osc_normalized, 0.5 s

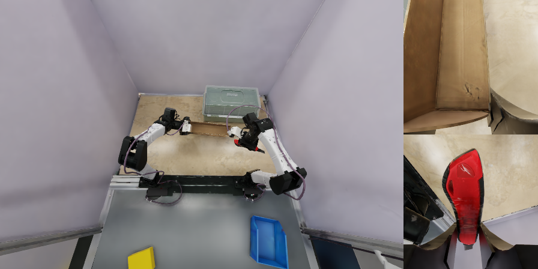R 177 -277 202, 8 4 -100, 93 -37 6, 33. L 327 72 156, 9 -91 -40, -90 10 -42, 62. Camera -160 20 978, 47 -1 -88, 0 -100 2

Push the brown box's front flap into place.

[0.107, -0.124, -0.170, -0.002, -0.008, -0.576, 1.00, -0.285, 0.034, -0.223, -0.063, -0.578, -0.002, 0.52]
